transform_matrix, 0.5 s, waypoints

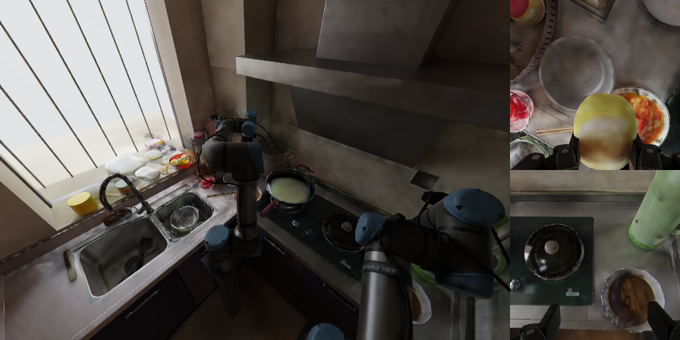R 376 -321 621, 47 2 -88, 4 -100 0, 87. L 482 584 450, -15 6 -99, 48 -87 -13, 47. Camera -229 -182 1176, 57 54 -62, 68 -73 0
right matrix: 0.882 0.037 0.469 0.376 0.031 -0.999 0.019 -0.321 0.470 -0.002 -0.883 0.621; gripper: 0.087
left matrix: 0.863 0.482 -0.152 0.482 0.496 -0.866 0.064 0.584 -0.101 -0.131 -0.986 0.450; gripper: 0.047

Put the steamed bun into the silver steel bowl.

left matrix: 0.858 0.493 -0.144 0.449 0.505 -0.861 0.062 0.663 -0.094 -0.126 -0.988 0.299
